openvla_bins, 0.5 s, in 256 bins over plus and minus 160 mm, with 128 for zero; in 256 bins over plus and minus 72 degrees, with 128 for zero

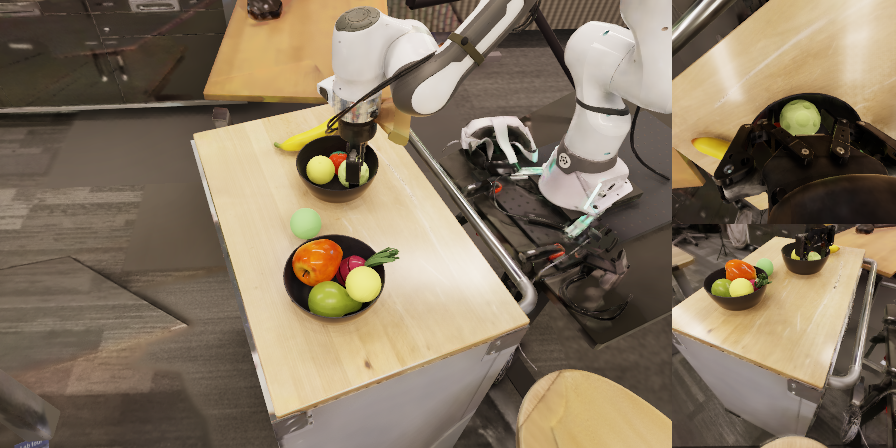R 43 -107 1012, 3 61 79, -17 78 -60, 81. Camera 728, 0 -65 -76

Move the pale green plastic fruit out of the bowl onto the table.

128 127 126 128 128 128 43
